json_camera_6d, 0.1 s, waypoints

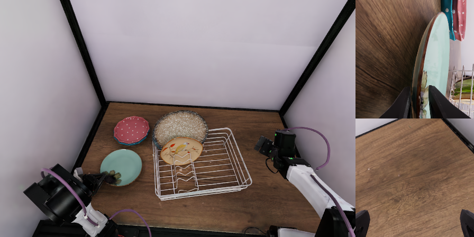R 421 127 850, 26 -11 96, 88 44 -18, 88. L -346 269 858, 41 -25 88, 37 -83 -41, 17. Camera 859, 2 -67 -74
{"right": {"position": [0.421, 0.127, 0.850], "rotation": [0.404, -0.889, -0.214, 0.878, 0.443, -0.183], "gripper": 0.088}, "left": {"position": [-0.346, 0.269, 0.858], "rotation": [-0.831, -0.495, 0.252, 0.372, -0.833, -0.410], "gripper": 0.017}}

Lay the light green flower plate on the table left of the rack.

{"right": {"position": [0.422, 0.127, 0.849], "rotation": [0.404, -0.889, -0.215, 0.877, 0.443, -0.183], "gripper": 0.088}, "left": {"position": [-0.347, 0.276, 0.861], "rotation": [-0.823, -0.508, 0.255, 0.401, -0.837, -0.373], "gripper": 0.017}}
